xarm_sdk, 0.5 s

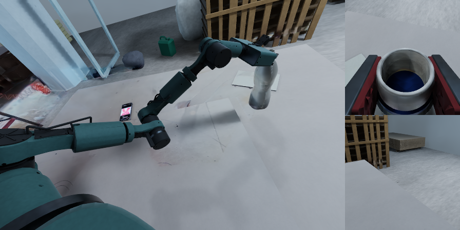R 559 -413 316, 100 0 2, 0 -100 -1, 86. L 905 99 308, 73 -52 -43, -58 -81 0, 26. Base. Head 37 52. Camera 296 27 647, 44 53 -72, 56 -79 -23
right.set_servo_cartesian([559.1, -413.4, 315.7, -26.8, -88.7, -153.2])
right.set_gripper_position(850)
left.set_servo_cartesian([905.1, 99.1, 307.6, 179.7, -64.4, -35.3])
left.set_gripper_position(252)
base.move(0.0, 0.0, 0.0)
head.move(37.5, 51.9)

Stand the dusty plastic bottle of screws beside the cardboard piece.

left.set_servo_cartesian([905.2, 98.5, 321.5, 179.2, -64.5, -34.9])
left.set_gripper_position(0)
head.move(37.3, 51.8)
